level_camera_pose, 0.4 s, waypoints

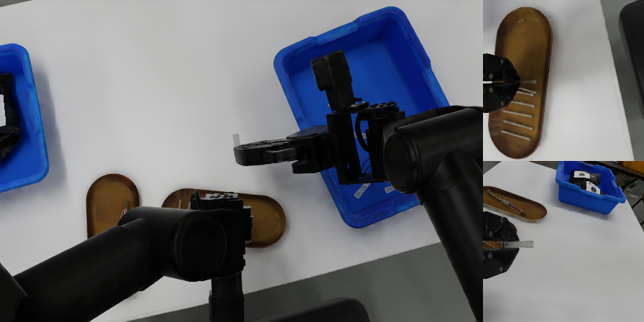R 4 914 188, -75 66 7, 63 67 39, 8. L -26 987 99, -1 98 20, -100 0 -3, 2. Camera 1021, 0 98 19, 100 0 0
R501729297425566507563567539008 L493747275499598520400500497002

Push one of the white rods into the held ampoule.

R501729297425566507563567539000 L485725295513593535401515496000
